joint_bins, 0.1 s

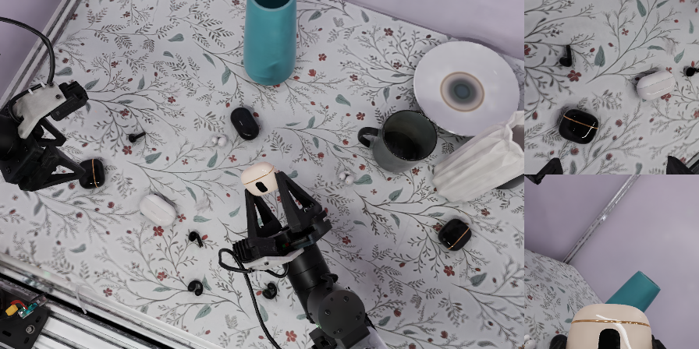R joints 55 126 53 86 6 -41, 324 32 171, 64 73 22, 47 -61 64, 54. L joints -1 77 61 -60 24 25, 265 328 147, 22 -41 -89, -51 -82 25, 69. Camera 185 -14 757, 25 10 -96, 37 -93 0

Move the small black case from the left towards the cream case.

125 125 120 128 130 136 135 132 128 121 134 129 142 192
